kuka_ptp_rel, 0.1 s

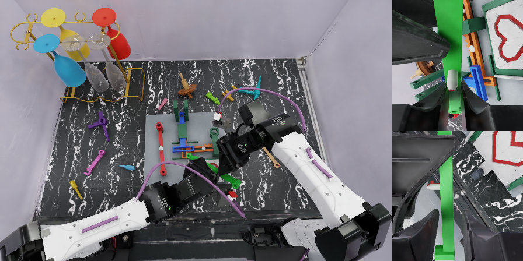R joints 23 89 75 -67 -43 -8, 203 -97 185, -16 66 -74, 52 -58 -63, 30. L joints -67 86 56 -11 -16 59, 228 -38 157, 54 -56 -63, -63 23 -74, 14. Camera 73 -3 839, 37 -2 -93, -2 -100 1

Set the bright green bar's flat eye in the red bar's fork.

R: PTP_REL {A1 -0.96, A2 -0.63, A3 0.46, A4 -0.94, A5 -0.07, A6 -0.43}
R: GRIP(30.0)
L: GRIP(0.0)
